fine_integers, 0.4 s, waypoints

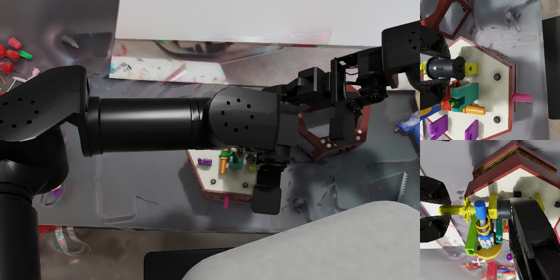R 483 -79 158, 11 71 -70, 12 69 72, 16. L 375 -57 159, 19 1 -98, 16 99 4, 31. Camera 151 56 914, 31 -2 -95, -5 -100 0
48281,-7921,15804,2339,28316,12021,1551,37472,-5687,15895,2471,29427,345,3059

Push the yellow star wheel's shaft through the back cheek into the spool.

48297,-7939,15786,2320,28322,12012,0,36838,-5582,15824,2501,29466,370,0
